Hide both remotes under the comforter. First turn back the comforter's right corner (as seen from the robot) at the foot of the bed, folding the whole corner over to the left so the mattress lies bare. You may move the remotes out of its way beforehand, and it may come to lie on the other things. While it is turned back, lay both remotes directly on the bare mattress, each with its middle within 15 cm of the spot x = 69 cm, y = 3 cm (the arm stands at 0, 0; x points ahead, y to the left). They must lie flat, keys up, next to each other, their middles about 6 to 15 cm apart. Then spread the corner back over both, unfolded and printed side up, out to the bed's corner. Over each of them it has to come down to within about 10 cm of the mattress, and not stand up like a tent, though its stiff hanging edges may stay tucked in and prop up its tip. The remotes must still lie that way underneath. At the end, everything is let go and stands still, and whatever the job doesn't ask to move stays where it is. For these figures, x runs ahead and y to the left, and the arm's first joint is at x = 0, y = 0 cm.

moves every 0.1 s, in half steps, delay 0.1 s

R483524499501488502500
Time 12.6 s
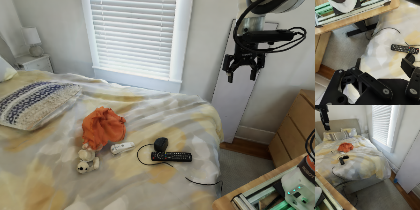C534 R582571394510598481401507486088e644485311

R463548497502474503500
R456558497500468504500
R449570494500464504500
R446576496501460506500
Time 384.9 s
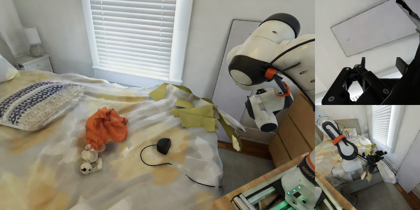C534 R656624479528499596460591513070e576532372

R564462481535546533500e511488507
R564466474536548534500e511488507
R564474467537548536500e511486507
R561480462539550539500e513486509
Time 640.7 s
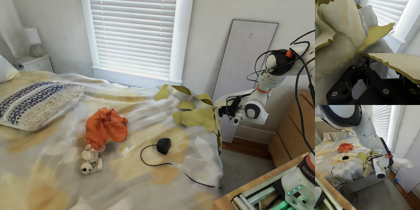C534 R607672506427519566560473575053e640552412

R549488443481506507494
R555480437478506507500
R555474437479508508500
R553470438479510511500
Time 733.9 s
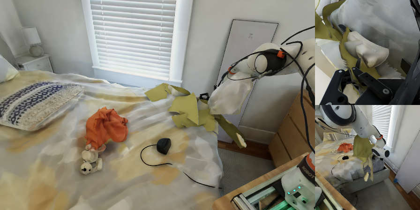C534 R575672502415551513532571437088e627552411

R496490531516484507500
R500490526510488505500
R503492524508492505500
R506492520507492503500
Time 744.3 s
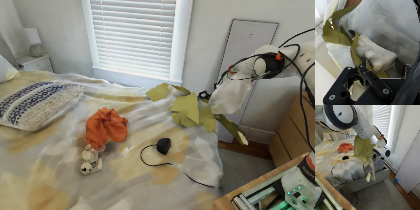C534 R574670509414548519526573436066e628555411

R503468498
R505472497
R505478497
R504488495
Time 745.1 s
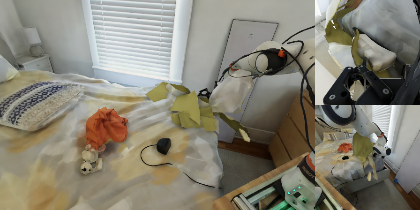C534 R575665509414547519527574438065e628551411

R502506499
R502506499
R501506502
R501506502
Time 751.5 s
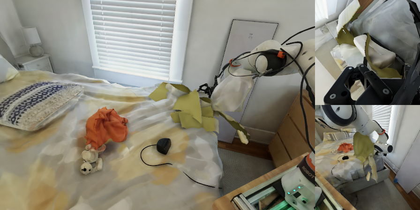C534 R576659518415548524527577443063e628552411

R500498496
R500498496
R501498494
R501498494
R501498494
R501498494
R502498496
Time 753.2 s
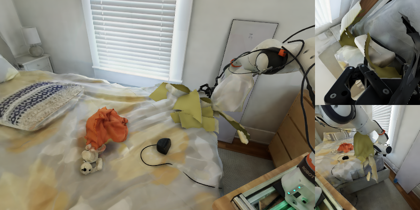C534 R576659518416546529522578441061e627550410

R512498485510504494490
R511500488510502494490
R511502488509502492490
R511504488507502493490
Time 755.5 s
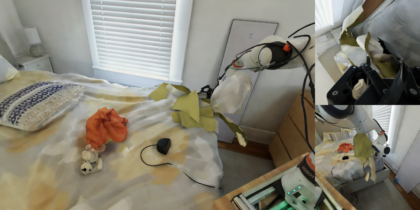C534 R579660515419548533523579444046e628545410

R497540480493502504460
R494538480493502504470
R500500500500500500477
R500500500500500500488
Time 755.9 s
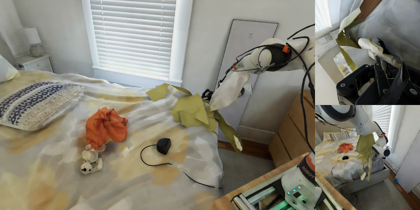C534 R581665513419548533522578441007e629547410

R499494503
hold
hold
R496500498
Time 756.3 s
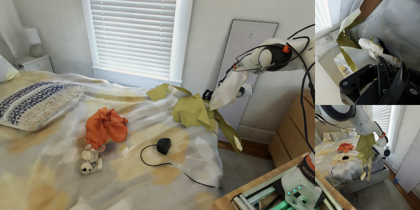C534 R582665514419548533522578441000e629547410

R496500498
R501490497504496495500
R505480497508494490500
R510470496511492488500
R515464493514492484500
R520464490518486477500
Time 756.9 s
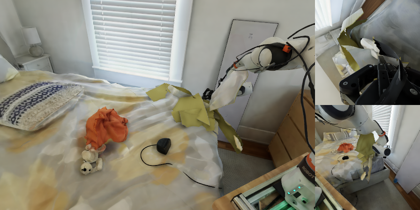C534 R582662515419549534525580446000e629545410

R525466487524482471500
R528470485527476464500
R532474483528474461500
R524484482519480469500
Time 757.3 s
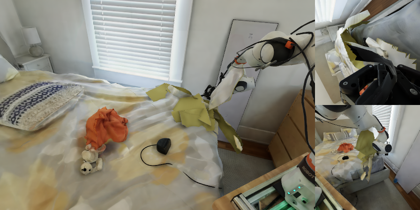C534 R585656516422553534539583459000e627540408

R514494482509488480500
R509504480501494487500
R507510481499496491500
R507512484499496491500
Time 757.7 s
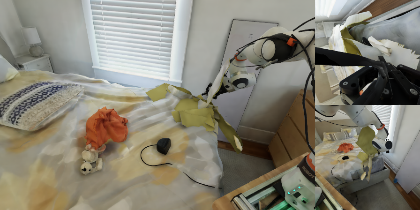C534 R587654516425556534547582467000e626537407

R508510486499498491500
R504506488499498494500
R501502490
R500500496
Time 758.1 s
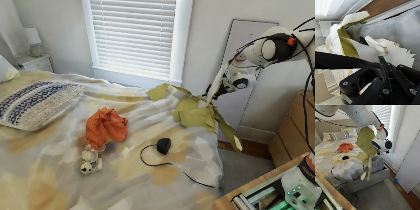C534 R588655514426559533549581468000e626536407

hold
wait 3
R496492498498502504500
R491484494495502508500
R486478490493502511500
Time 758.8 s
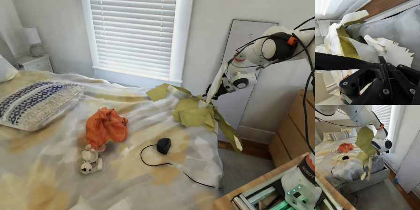C534 R588655513426559533550580468000e626535406

R483472487491504515500
R476472484490504518500
R474472481490504518500
R471476480492502517500
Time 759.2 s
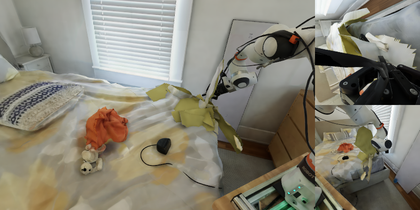C534 R587653512425558532547581465000e626534406

R471478480492504517500
R477482486493504516500
R478484488495504515500
R479484489495504515500
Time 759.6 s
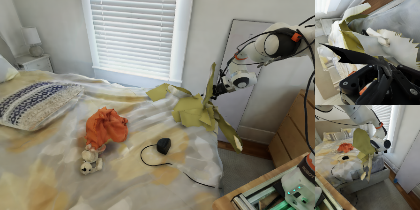C534 R584651509423556530545581462000e626532405

R479484492495504515500
R479482492496504517500
R479482492496506517500
R479482492496506517500
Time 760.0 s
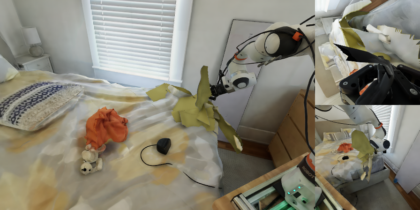C534 R581651507422555529543581461000e626531404

R483484496497506514500
R488484500497504514500
R493486504499504513500
R494486506497504511500
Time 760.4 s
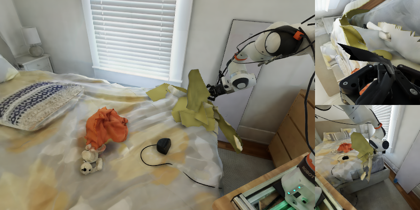C534 R580651505421554528541582460000e626530404

R493486507499504510500
R493486507499504510500
R493486507499504510500
R494490506500504507500
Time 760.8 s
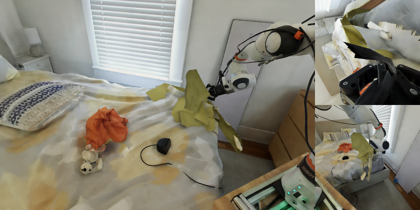C534 R580650505420552529539582459000e626530404

R498494504
hold
hold
hold
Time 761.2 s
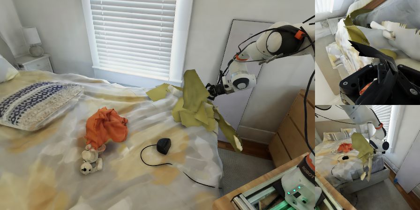C534 R579649506419550530536583458000e627530404

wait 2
R499500498500512500500
R493496497501524502500
R491496494503532501500
R489496486503536498500
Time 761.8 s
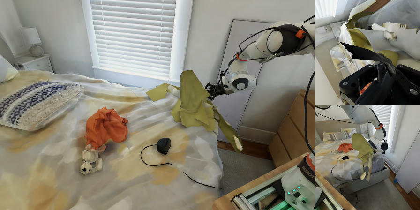C534 R578648507420548536530584455000e627529404

R488494481503536498500
R489494479502536496500
R493496478501524494500
R496498482500512493500
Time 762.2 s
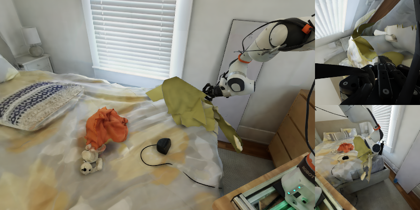C534 R577647507427545552519585451000e625525401

R500500486500504493500
R502504492503500493500
R501506494503500493500
R500508496503500493500
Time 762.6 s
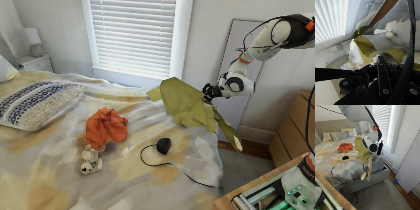C534 R576646505430546554517585450000e625523400

R500506496501500494500
R498506497
R498504497
R499504498
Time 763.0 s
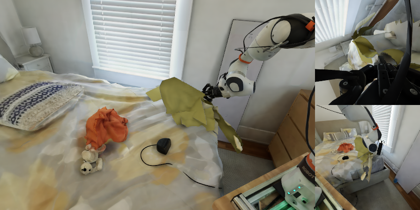C534 R577646505431547555519585451000e624523400

hold
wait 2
R516500511498494501500
R534498524497490502500
R550496535493484504500
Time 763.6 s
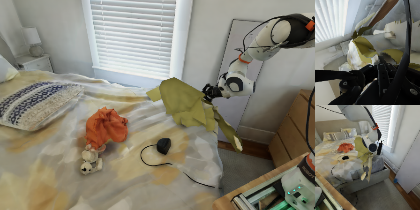C534 R577647505431548554520585451000e625523400

R559490548493482507500
R564492557492482510500
R562498558492482510500
R557512554489482509514
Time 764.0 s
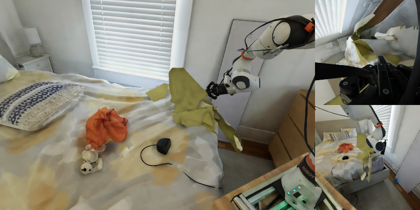C534 R586644509427548548524584451000e628524401

R554524549487482510500
R550538542485484510512
R547548537483488511500
R542556530481490512513
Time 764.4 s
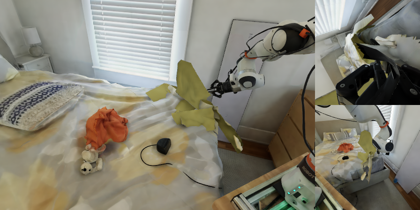C534 R594646514422548541524583449014e632530405

R539562525481492512511
R533564522480492510521
R528566518482492509513
R520562513484492508528
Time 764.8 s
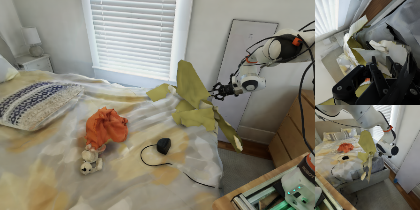C534 R599653516420548536522580444034e635539408

R513560509485492507518
R507544507489492505516
R503538505492492505523
R503534505492492505515
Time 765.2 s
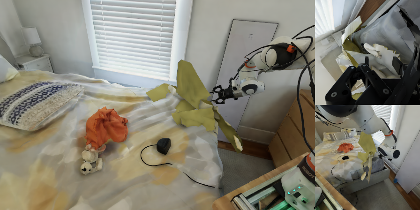C534 R600661516419548533521578441058e637546410

R504532502492494505513
R508526502490494504500
R507524500490494504516
R507522500492494505516
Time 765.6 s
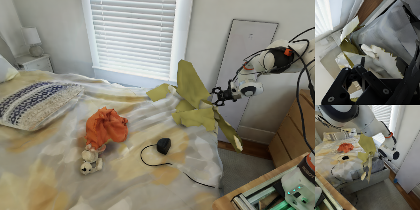C534 R600664516418548532521577440074e637550411

R506524499492494505512
R506526499492494505500
R506526499492494505500
R507520500493494504500
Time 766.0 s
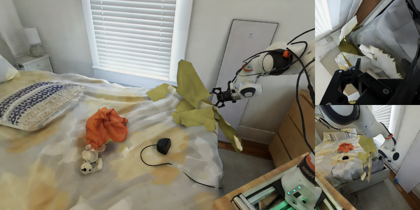C534 R599666516418548531521576439088e637552412

R507514500493494504500
R510508501493494504500
R510506501493494504500
R510506501493494504500
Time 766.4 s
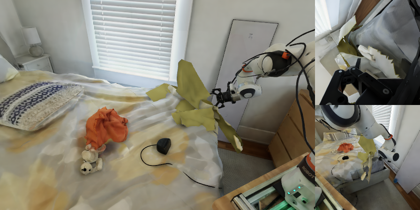C534 R599668516417547531521576438088e637554412

R509508499494494501500
R508508502495496503500
R506506501
hold
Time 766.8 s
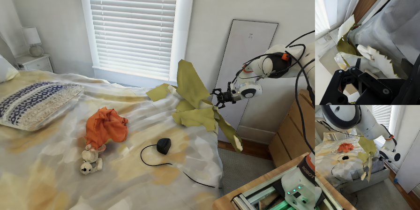C534 R600668516416547528521575437088e638555412

hold
hold
R497496499
R497496499
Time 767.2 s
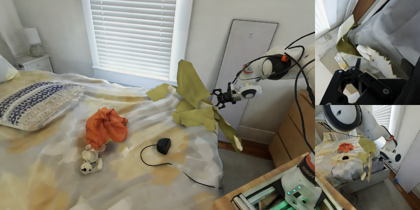C534 R601669516416547527521575437088e639557412

hold
hold
hold
hold
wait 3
